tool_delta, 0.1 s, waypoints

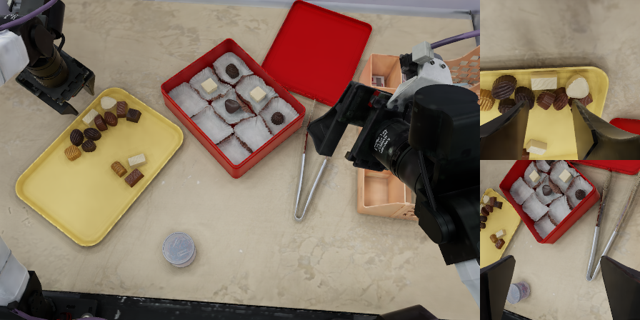R 154 545 274, -28 56 78, 90 43 2, 87. L -320 734 438, -16 96 24, 57 -11 82, 46. Camera 808, 1 92 39, 100 -1 0

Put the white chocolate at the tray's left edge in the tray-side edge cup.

R500500500 L492494520504497503499
